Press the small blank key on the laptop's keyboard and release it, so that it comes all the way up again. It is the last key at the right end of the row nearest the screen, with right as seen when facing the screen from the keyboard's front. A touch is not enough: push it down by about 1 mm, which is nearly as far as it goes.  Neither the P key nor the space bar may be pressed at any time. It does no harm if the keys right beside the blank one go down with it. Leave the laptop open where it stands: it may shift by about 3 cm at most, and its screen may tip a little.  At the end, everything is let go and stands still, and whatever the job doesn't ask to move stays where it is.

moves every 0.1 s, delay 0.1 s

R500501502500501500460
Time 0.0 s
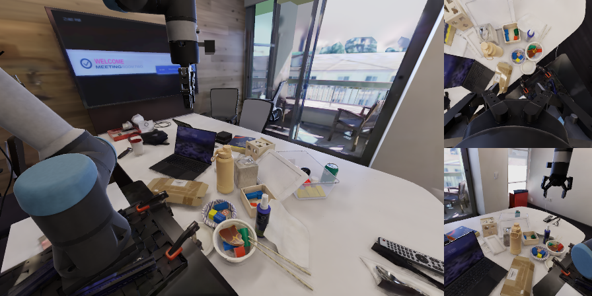C526 R476527369499600501508501400085

R499502504500502500460
R498507515500506500460
R496512525500509499490
R493521542500514499460
R491528557500518499460
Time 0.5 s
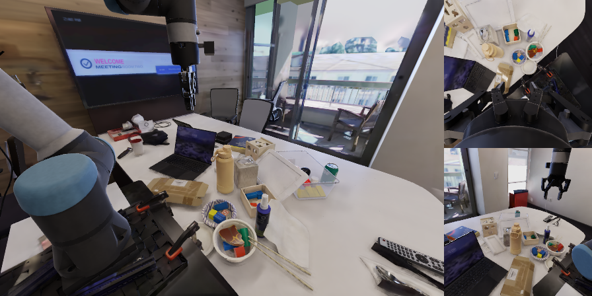C526 R476527371500600501505501400059

R489536569501522498460
R487542577501526498460
R486546581501530498463
R486549582501534498476
R486552582501538497490
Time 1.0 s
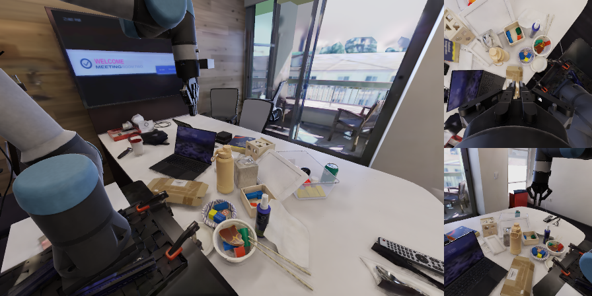C526 R474536390502600502484502401010

R486554582501541497495
R487555581501543496500
R488557581501545496500
R489559579501547496500
R490561578501548496500
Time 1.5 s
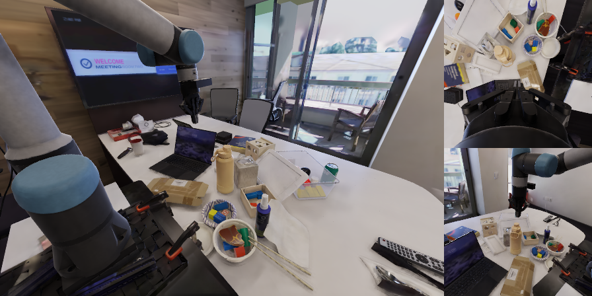C526 R470551414506600501445504416001

R491564575501549496499
R491566573501550495499
R492569570501550495499
R493571568502550495499
R494574565502548495499
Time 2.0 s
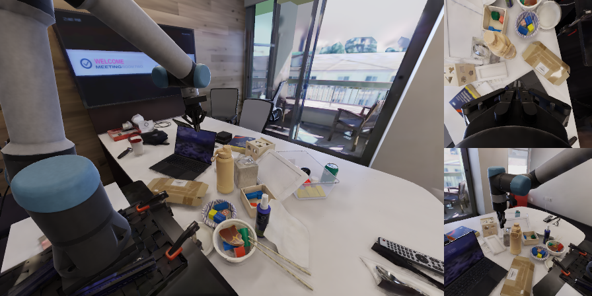C526 R468572439511599497409509459001

R495577562502547496499
R496580558501544496499
R497583554501542496499
R499586549501539496499
R500587544501536497499
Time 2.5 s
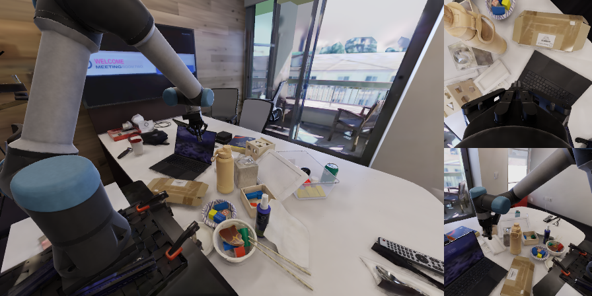C526 R467592456513599494401513502001

R501585537501533497499
R502582531500529498499
R502573524500525498499
R502565519500521498499
R502552513500516498499
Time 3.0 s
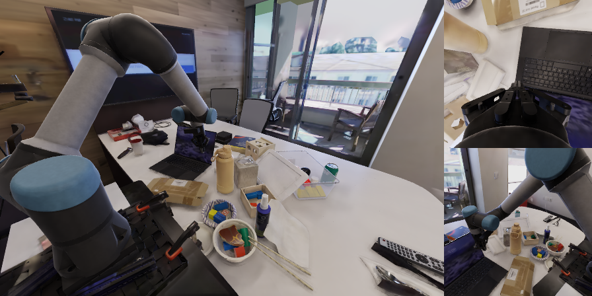C526 R468618469513599490409516538001

R501541509500511499499
R500528505500507499499
R500519502500504500499
R499512501
R499507500
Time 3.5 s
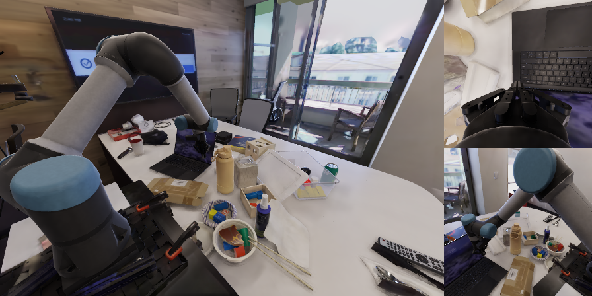C526 R469629472513598489414517549001

R499505499
R499503499
R499503499
R499502499
hold
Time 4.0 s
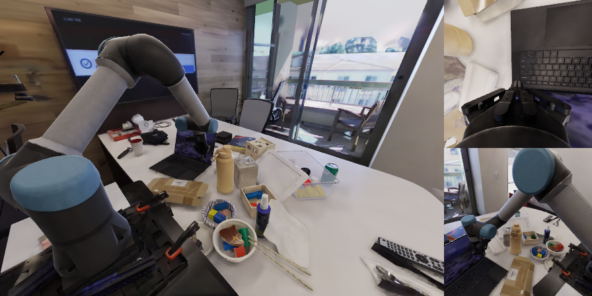C526 R469630472513598489415517549001

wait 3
R499503500
R499507500
R499513500
R499518501
R499521501
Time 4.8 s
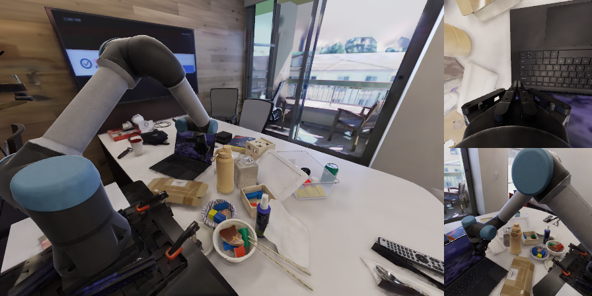C526 R469632472513598488415517549001

R499523502500499500499
R500522502
R500520502
R500516502
R500512501
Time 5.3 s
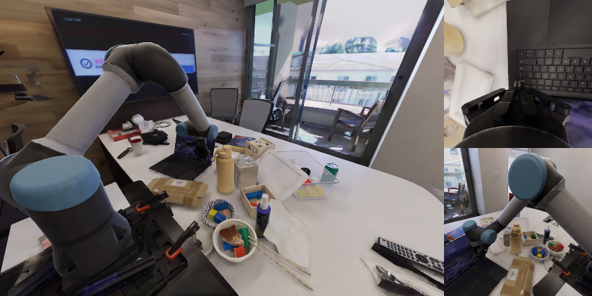C526 R469639472513598488414517549001

R500508501
R500506501
R500504501
R500504501
R500503501
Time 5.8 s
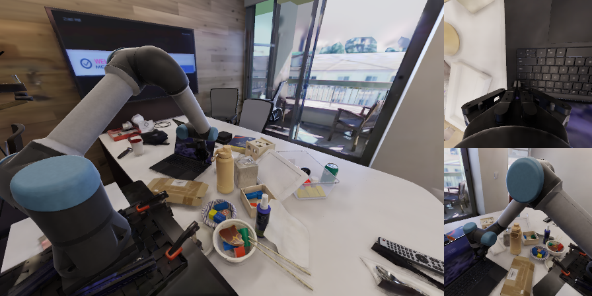C526 R468642472513598488414517549001

R500503501
R500502501
R500502501
R501502501
hold
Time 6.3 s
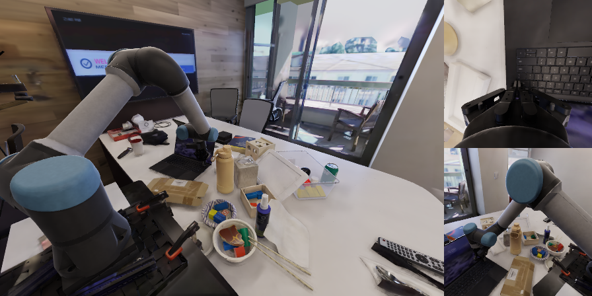C526 R468642472513598488414517548001

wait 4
R500498501
R500495501
R500481500
R499467499
R497447495500500500540
R495433490500500500540
R491428484500500500540
R488427479500500500540
R487438478500500500540
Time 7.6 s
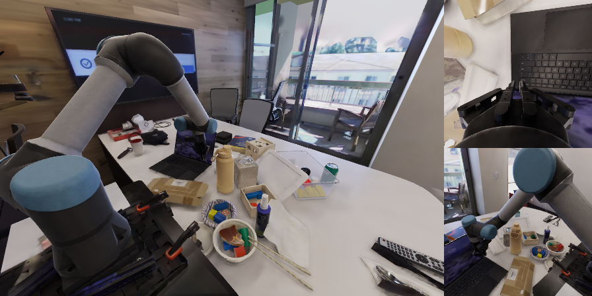C526 R467628470513598488414517548019

R487449478500500500540
R490464482500500499540
R493475487500500499540
R495484492500500499537
R497490495500500500524
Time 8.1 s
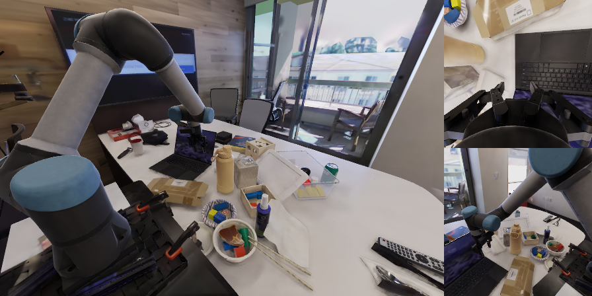C526 R464615465513598488414517548061

R499493497500500500509
R499495498
R500496499
R500496499
R500497500
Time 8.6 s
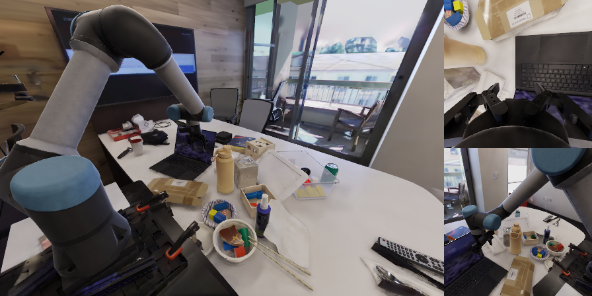C526 R464614464513598488414517548085

R500497500
hold
hold
hold
hold
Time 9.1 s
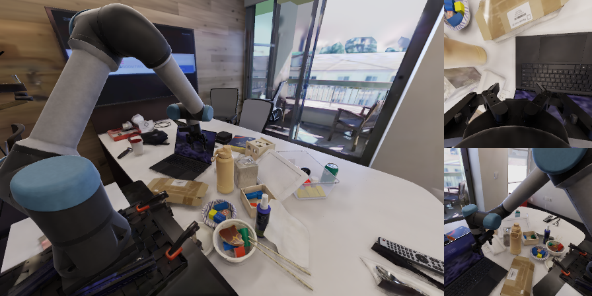C526 R463613464513598488414517548085

hold
hold
hold
hold
hold
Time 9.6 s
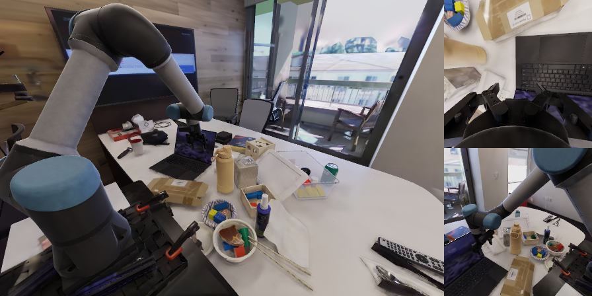C526 R463613464513598488414517548085

hold
hold
hold
hold
hold
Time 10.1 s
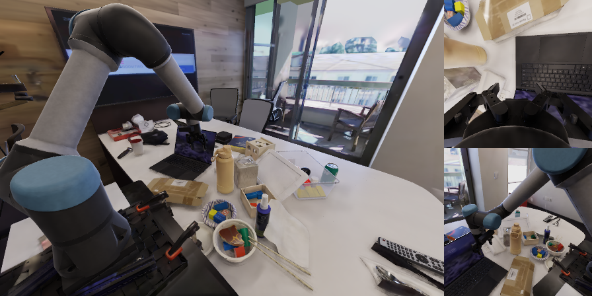C526 R463613464513598488414517548085

done
